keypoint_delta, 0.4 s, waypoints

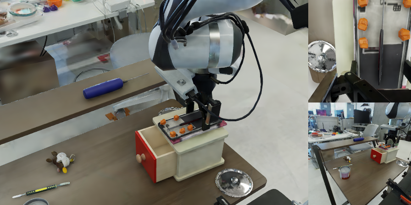R 116 603 715, 0 100 -2, -47 2 88, 74. Camera 732, 0 60 80, 100 0 0

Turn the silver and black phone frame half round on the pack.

R501500503495502512506499494
